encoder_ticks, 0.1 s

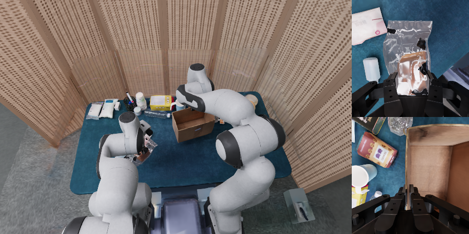R joints 11 3 4 -121 0 124 45, 532 -104 262, 0 0 -100, -97 -26 0, 4. L joints 8 -44 -19 -170 -17 127 3, 289 210 218, 1 0 -100, -69 -73 0, 44. Camera -181 17 1224, 56 -1 -83, -4 -100 -1
2178,2083,2091,668,2048,3463,2564,4,2142,1545,1833,116,1859,3488,2084,44

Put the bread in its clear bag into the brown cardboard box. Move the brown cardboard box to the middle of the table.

2198,2112,2106,703,2043,3457,2641,0,2156,1534,1821,121,1848,3470,2093,44
